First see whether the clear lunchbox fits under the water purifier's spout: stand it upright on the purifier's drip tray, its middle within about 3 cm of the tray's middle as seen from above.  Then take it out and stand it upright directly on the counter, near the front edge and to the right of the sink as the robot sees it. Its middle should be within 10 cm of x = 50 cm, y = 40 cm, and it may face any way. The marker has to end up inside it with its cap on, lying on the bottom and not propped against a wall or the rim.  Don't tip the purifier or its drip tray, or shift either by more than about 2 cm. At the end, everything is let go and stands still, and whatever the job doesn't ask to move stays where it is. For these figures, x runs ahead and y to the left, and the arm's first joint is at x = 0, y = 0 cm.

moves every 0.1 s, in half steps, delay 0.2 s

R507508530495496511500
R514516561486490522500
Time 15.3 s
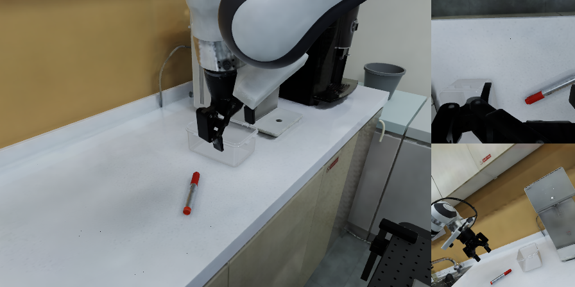C531 R512575379514596524432527432088e602469308

R525528605481484537500
R538534638480480548500
R543538654489482553500
R542540656497484555500
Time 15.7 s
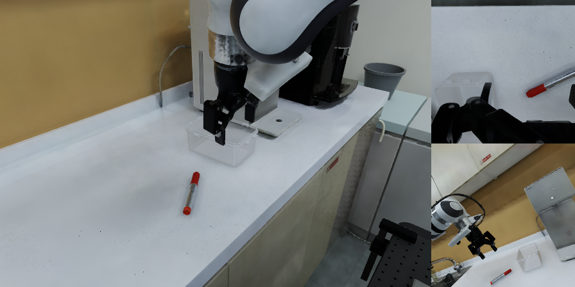C531 R513577388501598519433515427088e602469310

R535538643509488549486
R527536628516490544486
R517530607519492537480
R511526593522496531490
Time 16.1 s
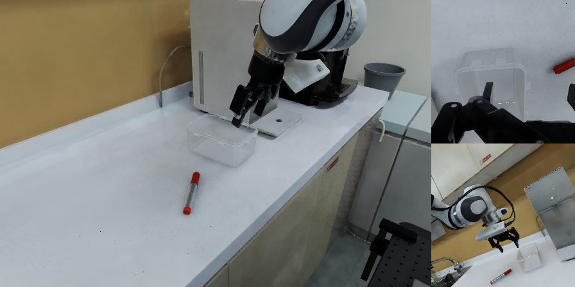C531 R520582412473595516437495423080e602469318

R509520581522498527485
R507516575522500522494
R504510572524500519489
R504508572525502517494
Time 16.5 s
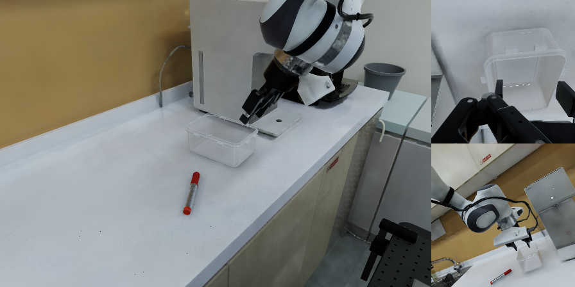C531 R523586424457588523438491422064e599470324

R503508569523502516491
R504508567522502514495
R504506558520502510495
R500504549516502508500
